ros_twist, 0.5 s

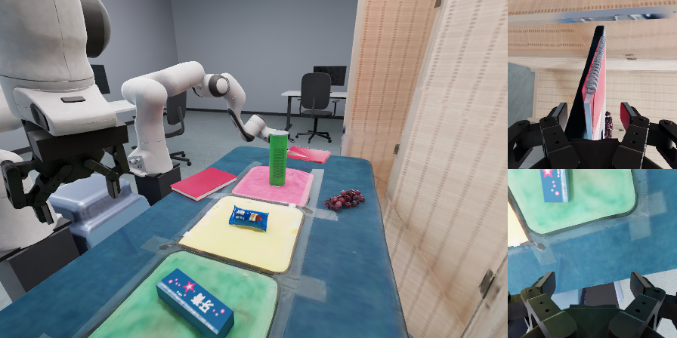R 409 -299 224, -20 5 -98, -24 -97 0, 85. L 499 782 12, 88 -44 -15, 14 -6 99, 60. Camera 786 -492 425, -35 85 -40, 93 38 0

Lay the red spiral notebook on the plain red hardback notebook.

right_twist: {linear: {x: 0.000, y: 0.000, z: 0.000}, angular: {x: 0.00, y: 0.00, z: 0.00}}
right_gripper: {position: 0.085}
left_twist: {linear: {x: 0.009, y: -0.004, z: 0.000}, angular: {x: 0.00, y: 0.01, z: 0.01}}
left_gripper: {position: 0.020}
